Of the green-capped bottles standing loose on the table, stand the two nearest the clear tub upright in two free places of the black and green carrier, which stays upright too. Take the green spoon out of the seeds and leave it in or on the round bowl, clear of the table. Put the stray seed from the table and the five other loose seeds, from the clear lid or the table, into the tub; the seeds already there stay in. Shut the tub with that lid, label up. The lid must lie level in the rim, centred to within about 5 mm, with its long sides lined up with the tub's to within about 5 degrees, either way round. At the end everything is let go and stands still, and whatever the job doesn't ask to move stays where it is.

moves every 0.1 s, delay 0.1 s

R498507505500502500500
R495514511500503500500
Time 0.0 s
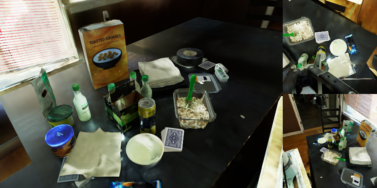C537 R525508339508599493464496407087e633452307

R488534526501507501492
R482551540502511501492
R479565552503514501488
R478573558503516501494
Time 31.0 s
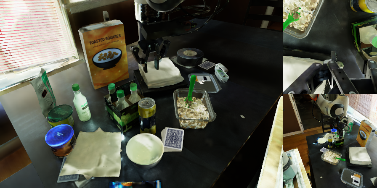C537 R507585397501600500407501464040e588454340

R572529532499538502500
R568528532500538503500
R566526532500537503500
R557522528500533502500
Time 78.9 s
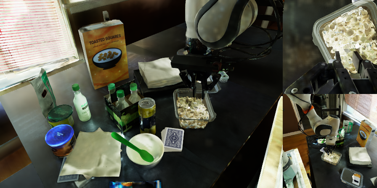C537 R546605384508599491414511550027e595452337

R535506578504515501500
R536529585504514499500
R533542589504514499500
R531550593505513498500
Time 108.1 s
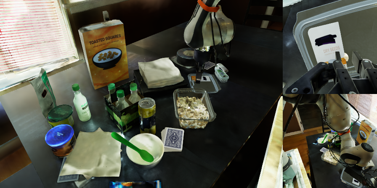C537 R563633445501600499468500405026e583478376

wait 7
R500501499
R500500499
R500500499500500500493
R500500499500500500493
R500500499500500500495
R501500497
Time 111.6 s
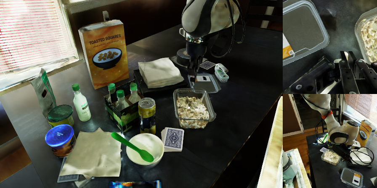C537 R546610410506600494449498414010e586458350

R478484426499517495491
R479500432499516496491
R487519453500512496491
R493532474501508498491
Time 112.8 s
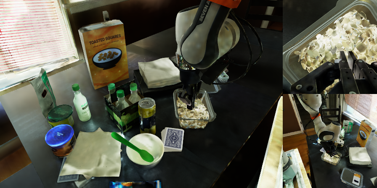C537 R540621385510599491435500424010e578460346

R497495504
R499497500
R501498498
R502498497
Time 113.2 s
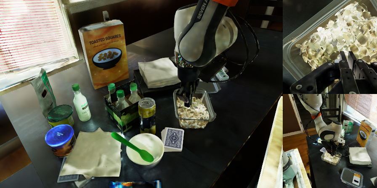C537 R538620387509599492435500424010e578460346

R502498497
R501498497
R501498498
R501498499
hold
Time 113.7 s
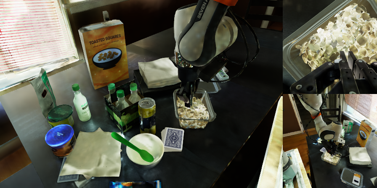C537 R538620386510599491435499424010e579460346

hold
hold
hold
hold
R501500499501500500514
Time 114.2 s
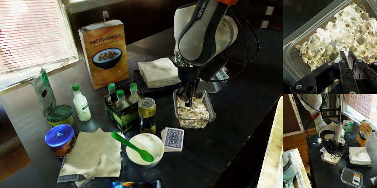C537 R538620386509599491435499424010e579459346

R501500499501500500513
R501500500501500500513
hold
R499491501
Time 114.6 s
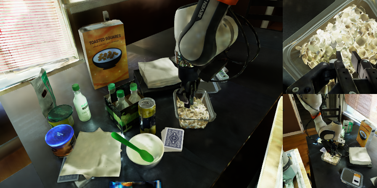C537 R539620386510599491434499425023e579459345

R499482501
R503465516501504500500
R509451530501509500500
R515455556503520500500
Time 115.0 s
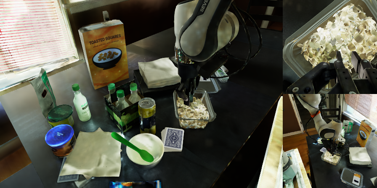C537 R538615387509599491433500426023e582457344

R519466575504529501500
R522482588505534501500
R524495594504536500500
R522504595503536500500
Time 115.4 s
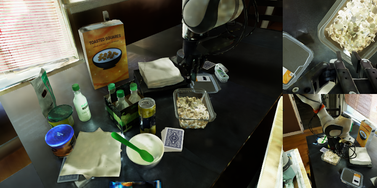C537 R544603407504600494415500448023e590455344

R518509596503536500500
R516517597503538500500
R515522596503541500500
R511536580502530499500
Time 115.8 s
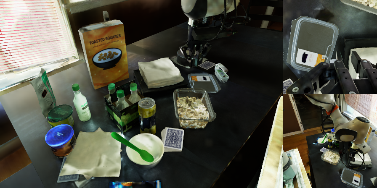C537 R551602433499600498401499484023e587459353

R507548563501519498500
R502550540499509498500
R497546524499504498500
R494533515
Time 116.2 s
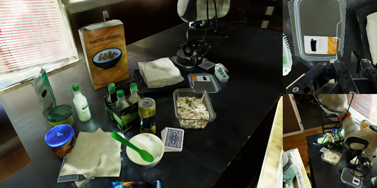C537 R555610449500600499400500506023e581467363

R493521512
R494513511
R495510511
R497510509
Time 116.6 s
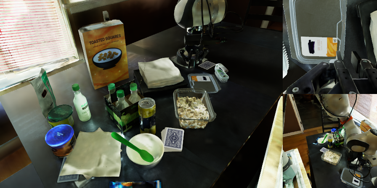C537 R554615450501600498400501506023e578471366

R497510508
R498510507
R499508506
R499505504
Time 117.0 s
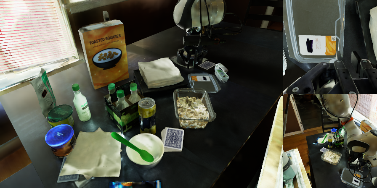C537 R554616452500600499400500507023e577472367

R499502502
hold
R500498499
R501497499
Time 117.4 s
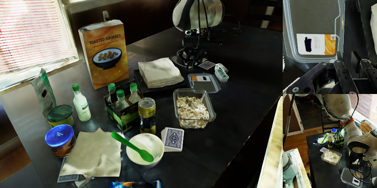C537 R553618453501600499400501507023e576474368

R501498499
R501498498
R501498498
R500498498
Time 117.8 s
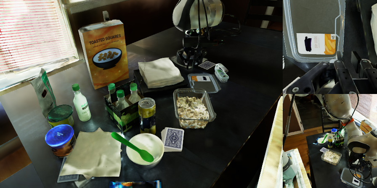C537 R554618453500600499400500506023e576474368

R500498498
R500498498
R501504496
R501511495
R501523492
R501535490
R502540492
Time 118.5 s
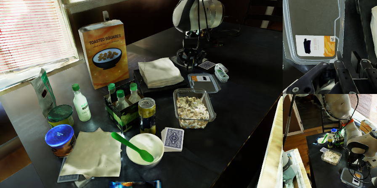C537 R553620451499600499400499506023e576475369

R502540495
R502532498
R501524501
R500515503
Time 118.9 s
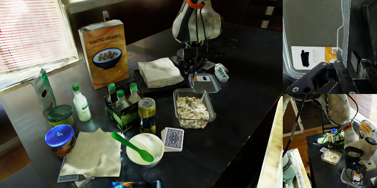C537 R554629449500600499400500506023e574479372

R499509505
R499506505
R499506505
R499506504
